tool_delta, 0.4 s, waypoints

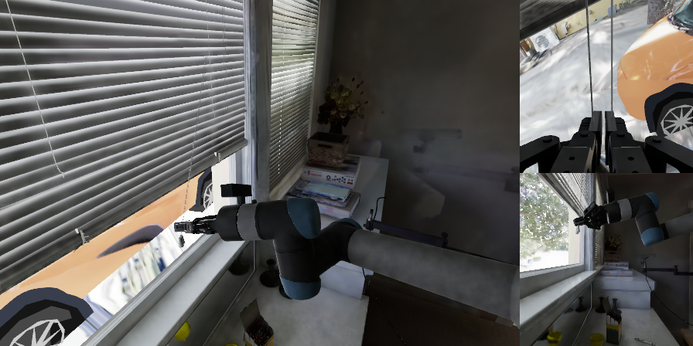R -172 366 533, -92 27 29, 39 44 81, 3. Camera 881, 0 40 92, 100 0 0

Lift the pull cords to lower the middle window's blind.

R504498498500501500497
